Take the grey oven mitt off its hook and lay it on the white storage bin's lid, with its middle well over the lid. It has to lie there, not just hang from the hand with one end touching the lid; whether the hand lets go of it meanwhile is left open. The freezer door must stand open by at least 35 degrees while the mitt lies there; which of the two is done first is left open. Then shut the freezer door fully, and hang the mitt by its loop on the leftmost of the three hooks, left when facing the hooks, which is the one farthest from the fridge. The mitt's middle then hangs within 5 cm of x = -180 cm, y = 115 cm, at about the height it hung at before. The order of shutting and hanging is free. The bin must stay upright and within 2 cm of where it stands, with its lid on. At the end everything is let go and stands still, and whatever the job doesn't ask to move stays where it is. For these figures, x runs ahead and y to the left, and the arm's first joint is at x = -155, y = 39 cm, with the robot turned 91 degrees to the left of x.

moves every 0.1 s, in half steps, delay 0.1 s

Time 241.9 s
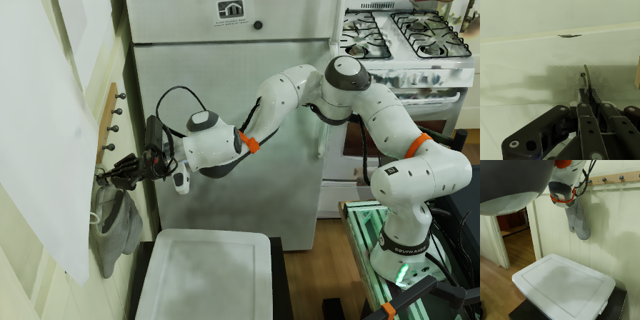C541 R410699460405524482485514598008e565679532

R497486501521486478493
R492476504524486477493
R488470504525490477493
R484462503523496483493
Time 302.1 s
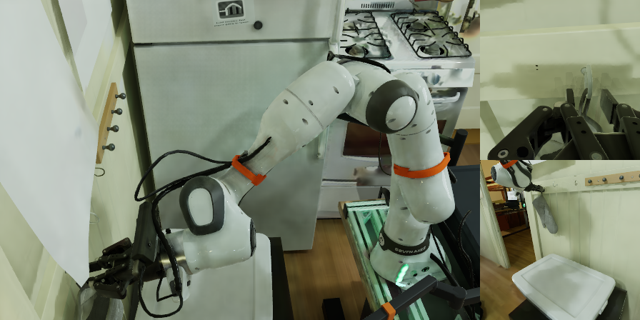C541 R418698390404526491492507599036e562633456

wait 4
R506498500
R513498500
R533492504
R552488504
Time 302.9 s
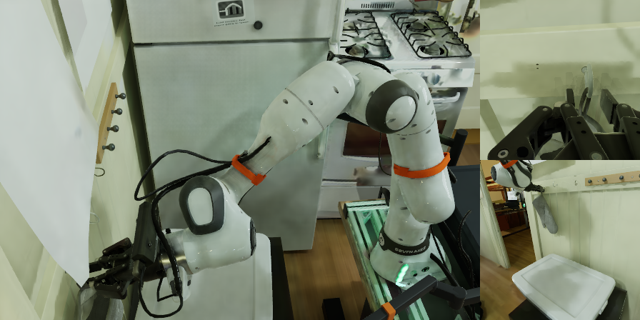C541 R418698389404527490492507599036e562633456

R576482513500502500524
R596476523499502502524
R609470534497504501520
R614470542497506501510
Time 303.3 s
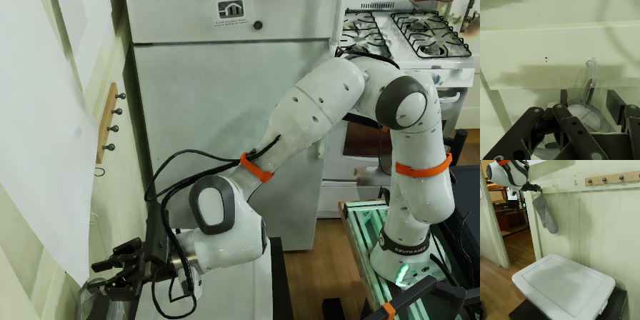C541 R425697388404527489490506599054e567630456

R605472545497506501500
R595476544497506501500
R583480541497506501500
R573484538497506501500
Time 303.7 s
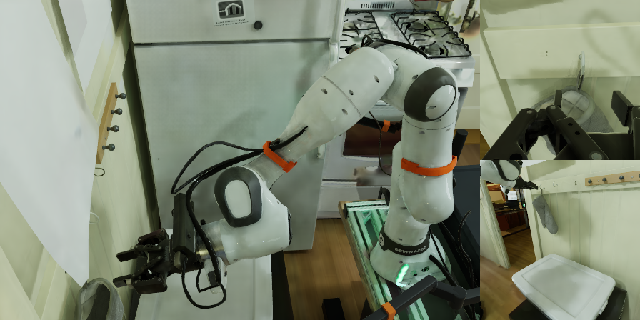C541 R437694391404527489490505599060e579624456

R562486534497506501500
R555488531496506500500
R545490527496506500500
R540490525496506500500
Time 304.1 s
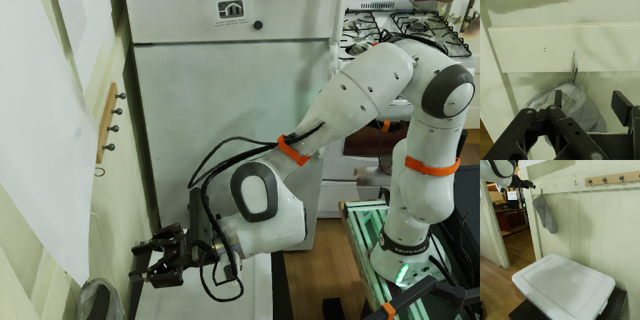C541 R444692393404527489490504599060e586622456

R538490525496506500500
R536490524494506500500
R536490524494506500500
R530490522494506500500
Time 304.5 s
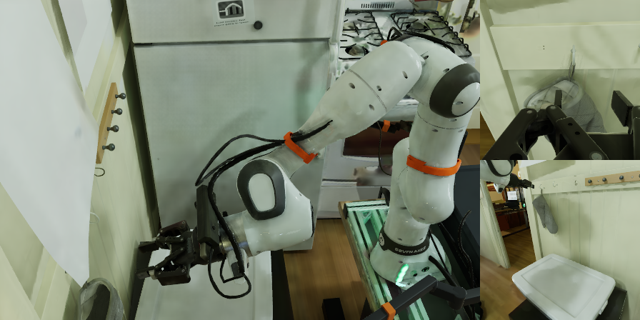C541 R447692394404527489489504599060e590621456

R525492520495506502500
R521492518495506502500
R517494517496506500500
R515494516495506502500
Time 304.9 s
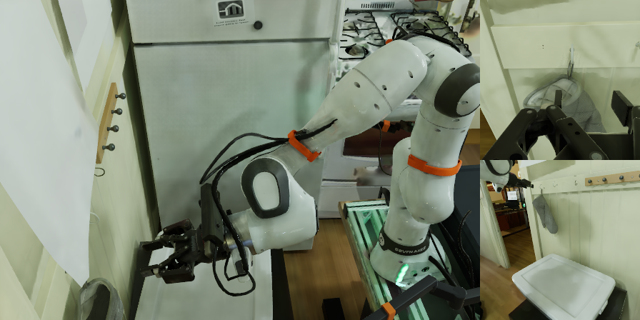C541 R448692395404527489489504599060e592620456

R513494516495506502500
R512494513496506500500
R508492512497506501500
R504494506
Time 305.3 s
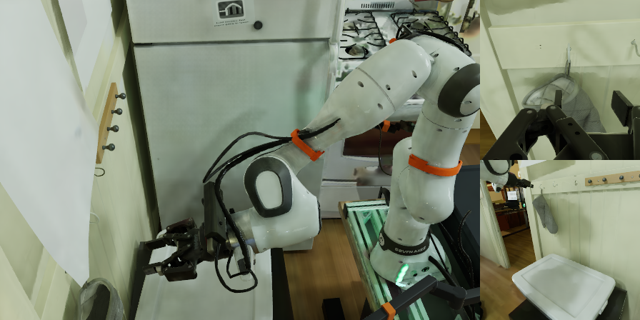C541 R450691396404527490491506599060e594620456

R501498503
hold
R496502499
R496502499
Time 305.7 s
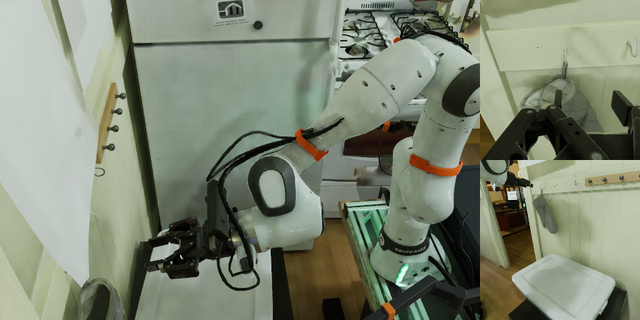C541 R451691397404526491493507600060e595620456

R496502499
R496502499
R497502497
R497502497
R497502497
R496502499
R496502499
R496502499
R496502499
R496502499
R496502499
R497500497
R497498497
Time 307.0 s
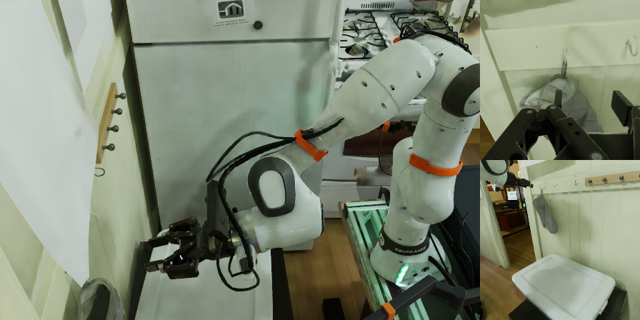C541 R451691397404526491493507600060e595620456

R497498497
hold
hold
hold
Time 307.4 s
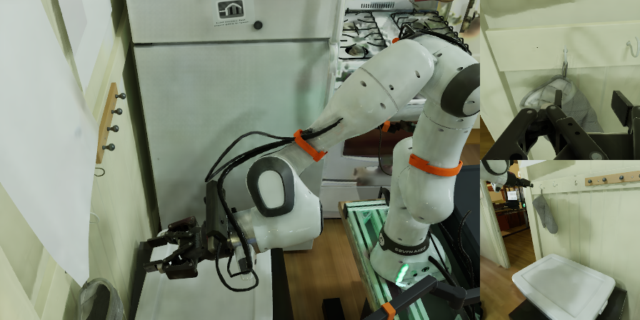C541 R450691397404526491493506600060e595620456

hold
hold
hold
hold
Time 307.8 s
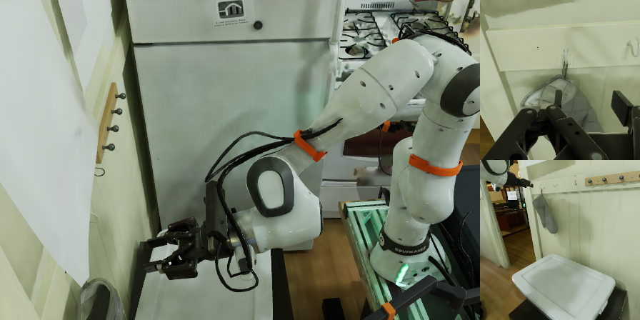C541 R450691397404526491493506600060e594620456

hold
hold
hold
hold
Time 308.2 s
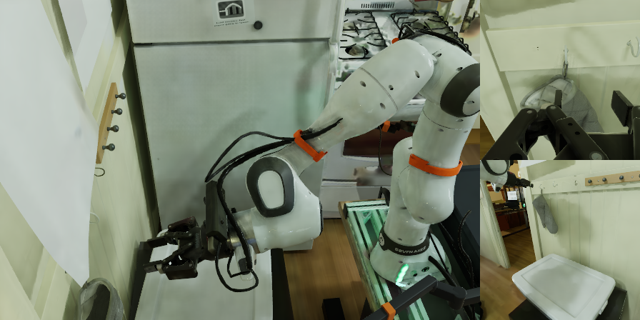C541 R450691397404526491493507600060e594620456

hold
hold
hold
hold
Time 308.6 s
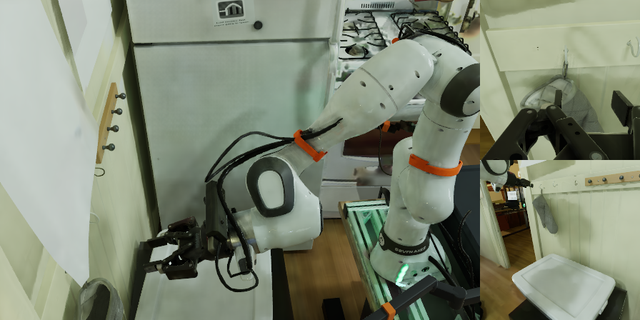C541 R450691397404526491493507600060e594620456

done
